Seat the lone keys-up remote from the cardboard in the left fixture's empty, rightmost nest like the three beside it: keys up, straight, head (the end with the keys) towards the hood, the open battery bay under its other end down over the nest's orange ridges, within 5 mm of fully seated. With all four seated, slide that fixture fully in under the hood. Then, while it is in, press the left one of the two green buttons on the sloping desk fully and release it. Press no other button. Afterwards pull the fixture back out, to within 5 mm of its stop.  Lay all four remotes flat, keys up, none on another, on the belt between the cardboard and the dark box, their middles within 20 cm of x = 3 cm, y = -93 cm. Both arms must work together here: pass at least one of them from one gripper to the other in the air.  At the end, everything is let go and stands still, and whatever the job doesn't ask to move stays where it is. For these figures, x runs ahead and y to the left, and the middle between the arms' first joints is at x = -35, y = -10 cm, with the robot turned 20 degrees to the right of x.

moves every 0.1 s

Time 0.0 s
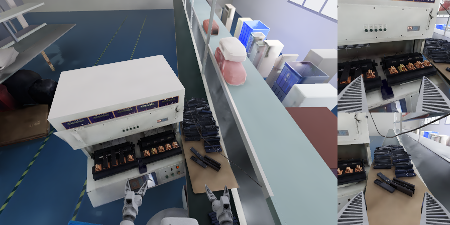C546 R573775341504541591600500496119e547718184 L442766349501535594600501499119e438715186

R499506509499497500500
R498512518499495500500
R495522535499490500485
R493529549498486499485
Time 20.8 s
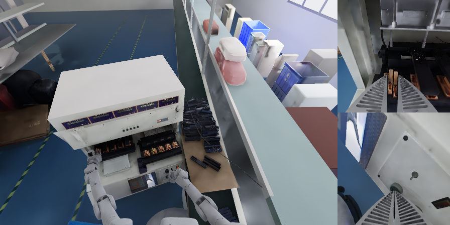C546 R490869391469591527539486591000e540753295 L330812432469552580593501536019e399737296

R504485487
R511478477500499500514
R515472471501498501506
R515469475506495504508 L502501496
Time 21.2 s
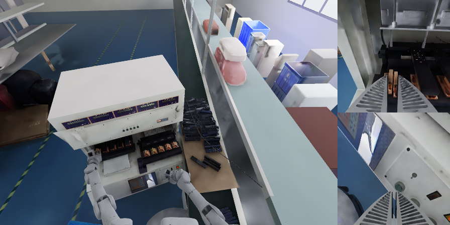C546 R491856385465589530537484591006e550761283 L330812432469552580593501536019e399737295

R514470479509493506500 L504501491
R515470482511491506512 L507501483
R513470483512490507510 L509501477
R511470482512489508515 L511501471
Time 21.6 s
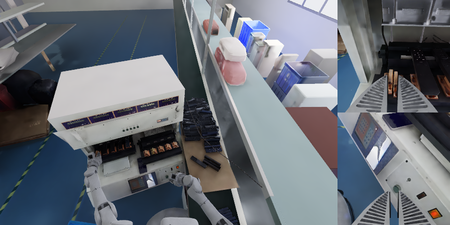C546 R495841380452579539528472592018e566765268 L332812425468552579593502536019e401744286

R511470483512490508511 L513501467
R510469483512490507514 L514502465
R510469482512489507510 L514502464
R510469483512489508515 L514501463
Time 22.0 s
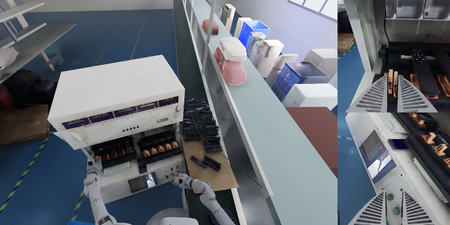C546 R499826375438564545520457588035e580764256 L336812412468552580593502536019e405751271

R510469483512489508511 L514501463
R508469483512489508515 L514501464
R508469484512489508510 L513501465
R509470484512490507514 L511501472
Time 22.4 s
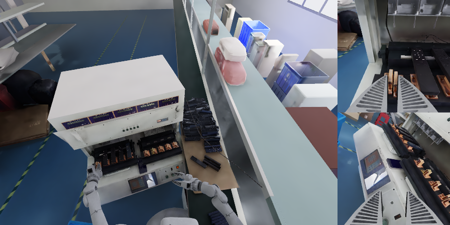C546 R502811370425548545513443581053e590761251 L341812398469552580593502536019e409755258

R510471485511490507510 L508501478
R508477487509492506510 L505501487
R507484491507494504506 L503501493
R503493494503497502500 L502500497500500499538
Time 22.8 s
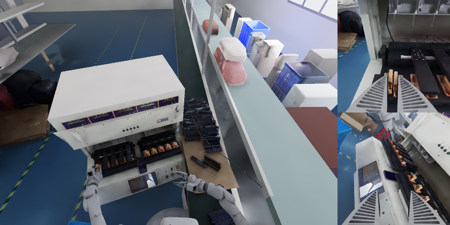C546 R504801366417536543509434575064e596758250 L342812394468552580593502536022e410755253

R502500498 L501500498500500499538
R502502500 L501501498500499499532
R502502500 L501502498500500499507
R501502500 L501502498
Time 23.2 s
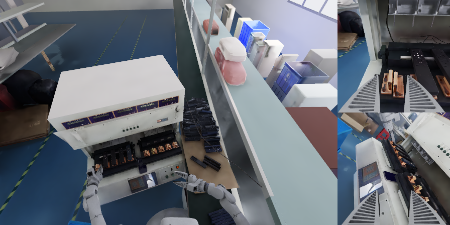C546 R504801366417536542509434574064e596758250 L342812394469551580593501536056e410755252

R501502499 L500502499
R501502499
L502492497
L503482495
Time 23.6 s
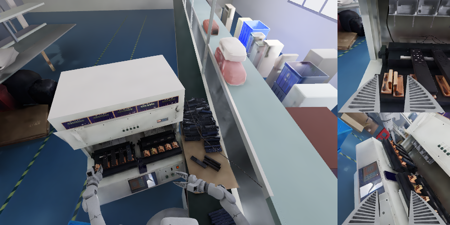C546 R504801366417536542509434575064e596758250 L343810393469552580593501536056e410755252

L512478499499500500500
L521480503497501499500
L531489510496503498500
L536498515495503498500
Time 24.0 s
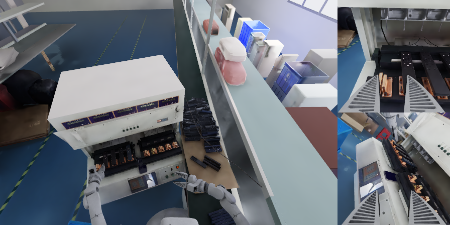C546 R504801366417536542509434575064e596758250 L352805394472556578594501534056e410755251

L529499515496502499500
L520497512498502499500
L509498507
L503498503
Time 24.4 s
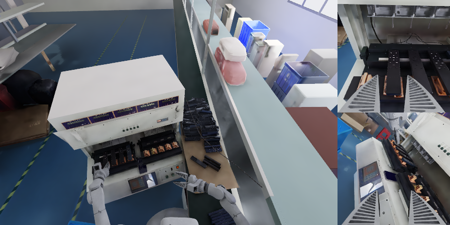C546 R504801366417536542509434575064e596758250 L359805397474559577595501532056e411756255

L500498502
L500499502
hold
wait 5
L497507507
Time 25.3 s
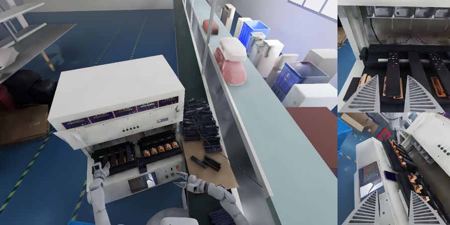C546 R504801366417536542509434575064e596758250 L359805398474559577595500531056e411756256

L495513515
L493514515502500501500
L492514512
L495510506501500501492
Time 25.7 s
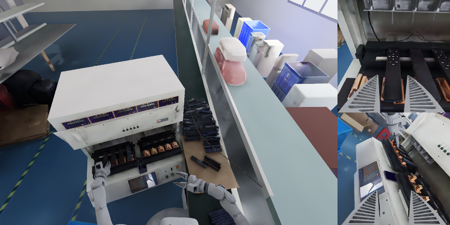C546 R504801366417536542509434575064e596758250 L358812403474558577595500532054e410756259

L498504504500500501492
L499499502500500501460
L499498501500500501460
L498498500500500501462
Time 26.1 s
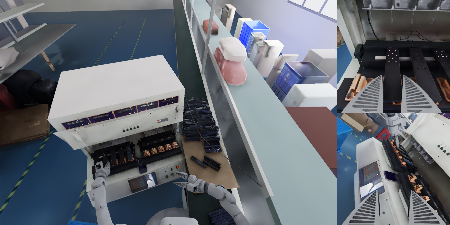C546 R504801366417536542509434575064e596758250 L358812403474558577595500531039e410756260

L498499500500500500462
L498499500500500500462
L499495500
L500491499
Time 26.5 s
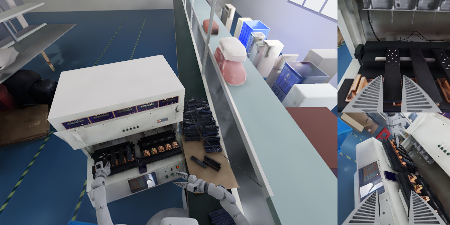C546 R504801366417536542509434575064e596758250 L358811403474558577595501531039e410756260

L500483499
L502479498
L512477486
L522478475
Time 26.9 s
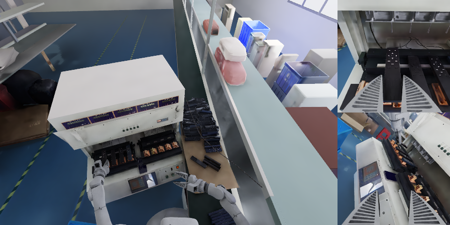C546 R504801366417536542509434575064e596758250 L359802400473557577595501532039e410756256

L540488471502508503490
L553495473504515506490
L564503479507523510490
L568507485508527512490
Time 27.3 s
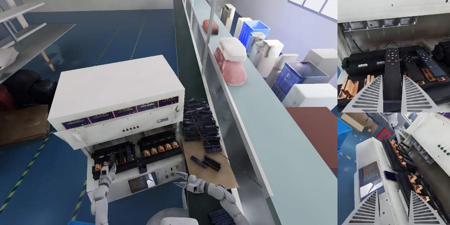C546 R504801366417536542509434575064e596758250 L381799392488548587599510509039e412753238

L568510485508529514490
L567509485508529514490
L568509486509529514490
L567507487509529514490
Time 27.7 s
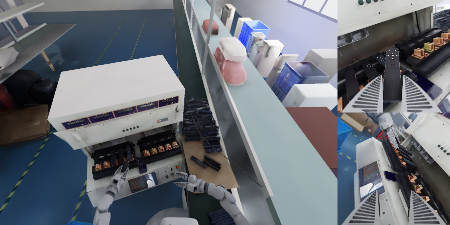C546 R504801366417536542509434575064e596758250 L409801387517536592591530471039e408747228

L567506488509529514490
L567505489509529514490
L567505490509529514490
L566502492510529514490
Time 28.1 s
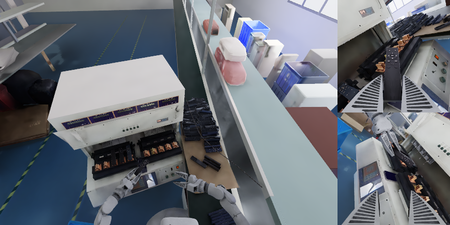C546 R504801366417536542509434575064e596758250 L437805381547531583565551444039e402745234

L566501492510529514490
L566501493510529514490
L563501494510528513490
L560500495510527512490
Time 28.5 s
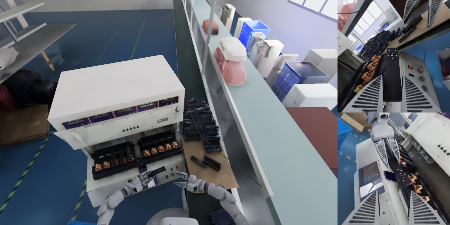C546 R504801366417536542509434575064e596758250 L465808375571533563529568432039e398745248

L548498497509522510490
L538497498507518509490
R492503504503499499500 L530498498505514507490
R485507507505498498500 L526498499505512506490
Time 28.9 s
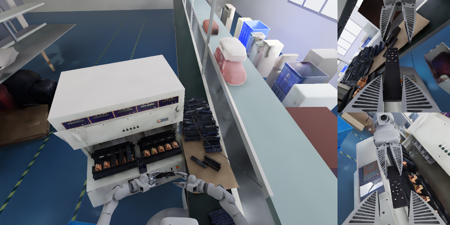C546 R503803366417536543508432573064e595758251 L480808373580536547504576435039e397746260

R475508512508496497500 L514498500503507503490
R470508516510496496500 L504497501
R475504516508497497500 L499499500
R481502513506498498500
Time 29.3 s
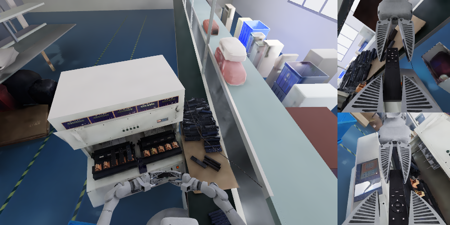C546 R493807371417537542501425566064e590761257 L482808373581537545500577436039e397746263

R490500508504499499500
R495498503
R498499501
hold
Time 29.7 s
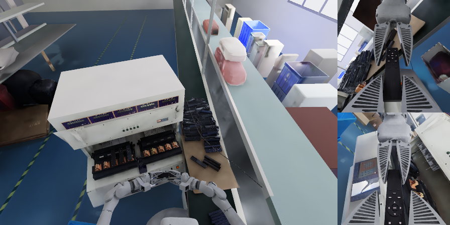C546 R492807373417536543500423564064e588762258 L482808373582537544500577436039e397746263

hold
R498499500
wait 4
R500499499499499499484
R500498499498498499484
R500498500499499499460
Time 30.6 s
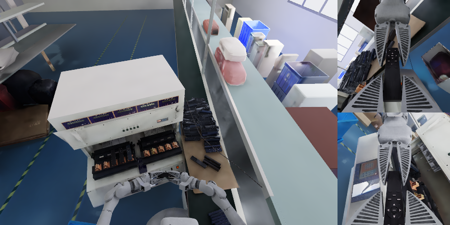C546 R491807372417537541498424565041e588762259 L482808373582537545500577436039e397746263

R501500501499500499460
R501501500499500500464
R501501500499500500465
R501501500500500500465
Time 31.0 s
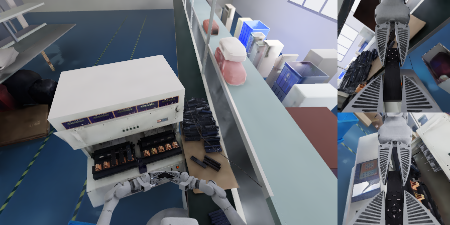C546 R491806372417537541498424565036e588762259 L482807373582537545500577436039e397746263

L500501500500500500518
L500501500500500500518
R510500500 L496497496500500500517
R519498501 L491494493
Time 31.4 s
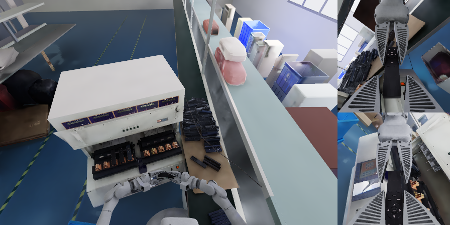C546 R494806373417537541498424565036e590761259 L481807373582537545500577436055e397745262

R537497505497505502490 L482489487500499500500
R551497507494509504490 L475486481499498499500
R553501511489516508490 L466487482497493496500
R550503516486522511490 L460491487495488494500
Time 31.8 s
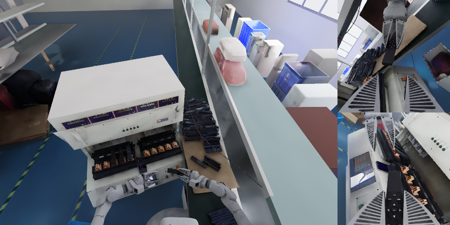C546 R513804378422534552517432571036e595759253 L469800368580534550507576436055e393740253

R547505518483526512490 L458497497493481491500
R545505518482526513490 L458503505491477489500
R544505519482526514490 L458505508491476488500
R544505520483527513490 L457503510491476488500
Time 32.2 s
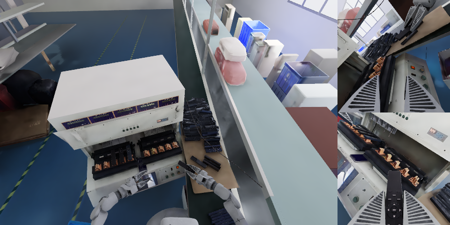C546 R533804387438535570555456571036e591759243 L452799372566530569537566435055e395739240

R546504521484528513490 L457503511491475488500
R549503521484528514490 L456503511491475488500
R553504521485528513490 L456503510491475488500
R558504522486529512490 L456503510491475488500
